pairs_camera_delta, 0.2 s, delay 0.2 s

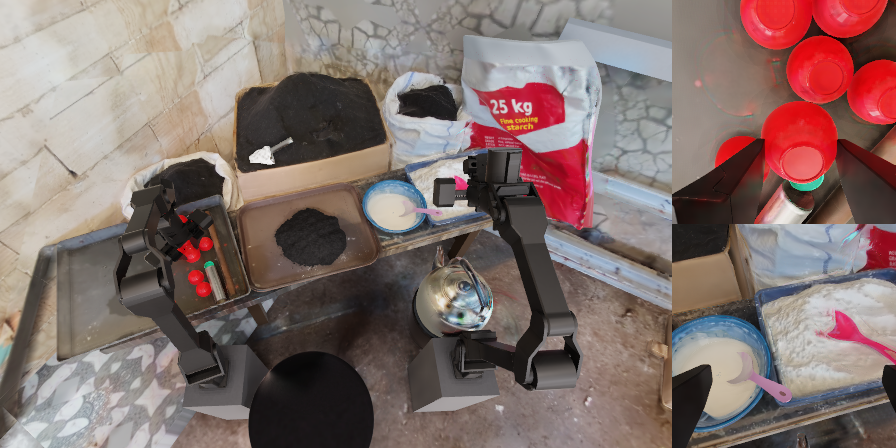R 303 -91 845, -4 -30 95, 100 -3 3, 86. L -406 78 997, 0 54 84, 55 -70 45, 33. Camera 948, 0 -53 -85

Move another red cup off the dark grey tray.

R: position x=+0 y=+0 z=+0 | L: position x=-20 y=-51 z=+19 rotation rx=+0.3 ry=-8.2 rz=-13.6 grip=-3
